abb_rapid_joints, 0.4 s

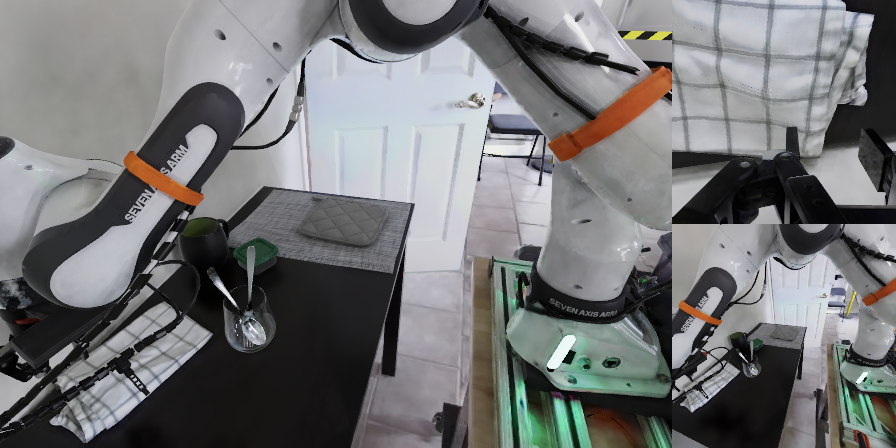R joints 12 46 16 -86 -27 139 51, 694 300 98, 21 -2 -98, 17 99 2, 40. Camera 190 518 552, 28 -80 -53, -95 -31 -3
MoveAbsJ [11.9,45.8,15.6,-86.4,-27.4,139.4,50.7], vmax, fine, tool0;
g_MoveTo 39.8;

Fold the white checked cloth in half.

MoveAbsJ [13.9,49.1,14.1,-81.3,-28.1,137.3,52.0], vmax, fine, tool0;
